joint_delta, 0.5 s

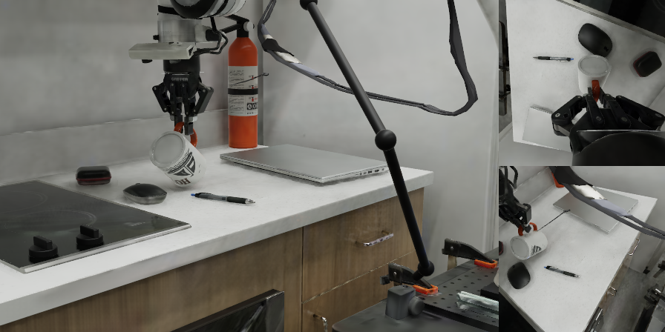R joints 13 29 7 -86 -5 114 91, 661 213 124, 1 -2 -100, 94 33 0, 17. Camera -412 1067 316, 70 -68 -20, -70 -72 0

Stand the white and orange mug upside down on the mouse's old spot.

R335582566578734428293483
